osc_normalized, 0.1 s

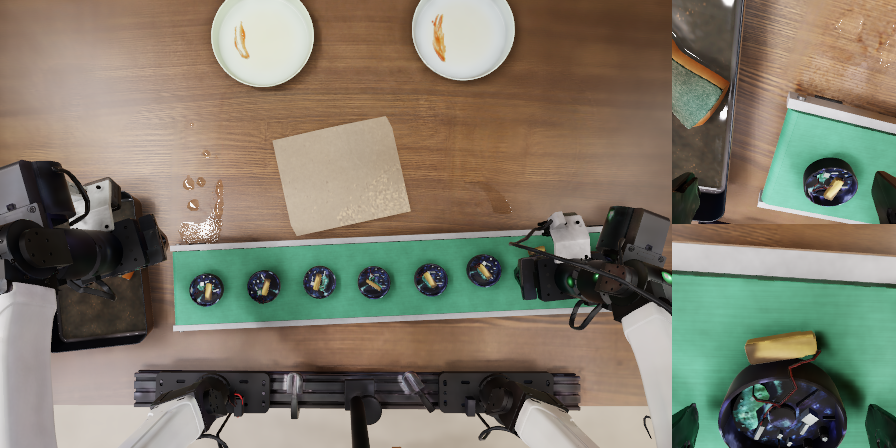R 215 -323 44, -1 0 -100, 11 -99 -1, 83. L 256 333 138, -1 0 -100, 31 -95 0, 82. Camera 288 32 749, 1 0 -100, 0 -100 0

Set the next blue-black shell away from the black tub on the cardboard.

[0.000, 0.000, 0.000, 0.000, 0.000, 0.000, -0.77, 0.000, 0.000, 0.000, 0.000, 0.000, 0.000, -0.76]
